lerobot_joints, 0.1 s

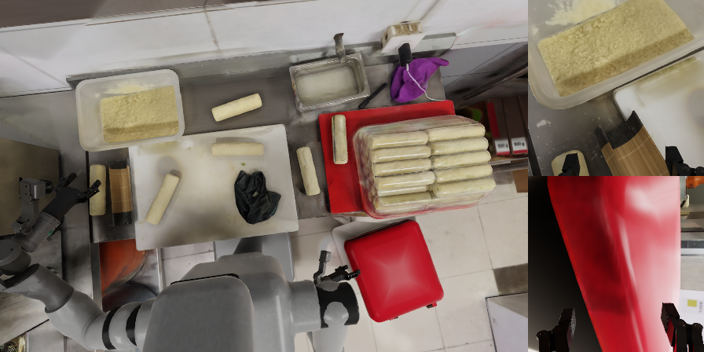R joints -44 3 -3 -51 -1 1 -67, -126 -475 -254, 15 -91 -38, -6 -40 92, 72. L joints 25 43 -56 -118 -14 59 -70, 359 434 184, 74 -30 -60, -37 -93 1, 72. Camera 246 -100 952, 9 -1 -100, -11 -99 0
{"right_j1.pos": -44.3, "right_j2.pos": 2.6, "right_j3.pos": -3.4, "right_j4.pos": -50.9, "right_j5.pos": -0.8, "right_j6.pos": 0.6, "right_j7.pos": -67.0, "right_grip.pos": 100, "left_j1.pos": 24.7, "left_j2.pos": 42.8, "left_j3.pos": -56.2, "left_j4.pos": -118.2, "left_j5.pos": -14.4, "left_j6.pos": 58.6, "left_j7.pos": -69.8, "left_grip.pos": 100}

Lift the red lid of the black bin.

{"right_j1.pos": -39.0, "right_j2.pos": 4.4, "right_j3.pos": -1.6, "right_j4.pos": -43.9, "right_j5.pos": 0.9, "right_j6.pos": -2.1, "right_j7.pos": -63.9, "right_grip.pos": 100, "left_j1.pos": 24.7, "left_j2.pos": 42.8, "left_j3.pos": -56.2, "left_j4.pos": -118.2, "left_j5.pos": -14.4, "left_j6.pos": 58.6, "left_j7.pos": -69.8, "left_grip.pos": 100}
